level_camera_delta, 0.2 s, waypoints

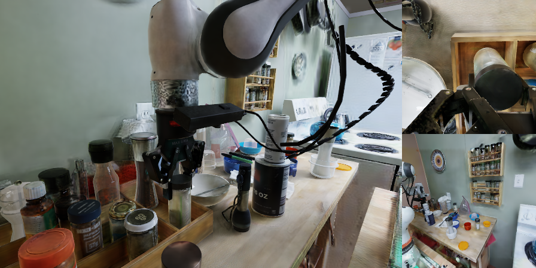R -42 207 401, 2 100 0, -69 2 -72, 50. Camera 313, 0 22 98, 100 -2 0

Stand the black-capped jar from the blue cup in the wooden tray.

R506508500500501503478
